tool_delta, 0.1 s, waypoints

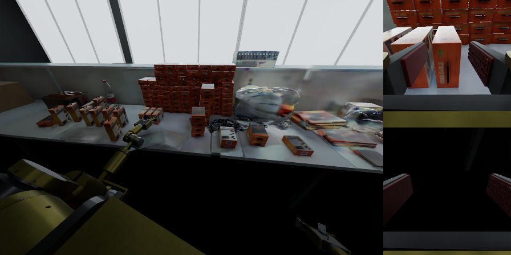R 629 809 268, 33 67 66, 90 0 -45, 83. L -337 488 915, 14 14 98, 99 1 -15, 51. Base. Head 25 33. Camera 587, 0 55 84, 100 1 0

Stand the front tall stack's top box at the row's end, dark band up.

R500500500 L538532436499500499488 B500500503 E498500
